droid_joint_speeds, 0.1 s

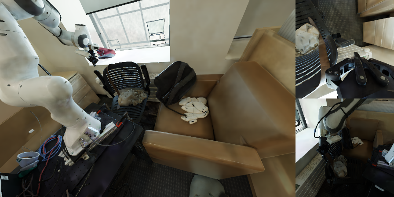R joints 31 22 10 -112 22 141 14, 465 468 185, -8 33 -94, -15 93 33, 0. Camera 15 -549 543, 52 48 -71, 52 -84 -18

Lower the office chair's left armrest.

[0.36, 0.31, -0.28, 0.24, -0.56, 0.05, 0.34, 1.00]
